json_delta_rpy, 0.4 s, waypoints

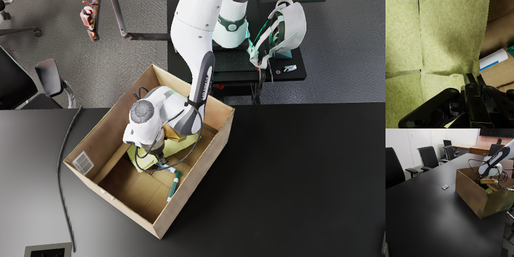R 572 -296 77, 0 3 -100, 82 57 2, 6. Camera 1000 -174 1149, -46 0 -89, 2 100 -1

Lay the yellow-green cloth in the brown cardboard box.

{"arm": {"position": {"x": 1.4, "y": 7.9, "z": 7.3}, "rotation": {"roll": 0.9, "pitch": -0.4, "yaw": 0.2}, "grip": 0.00}}
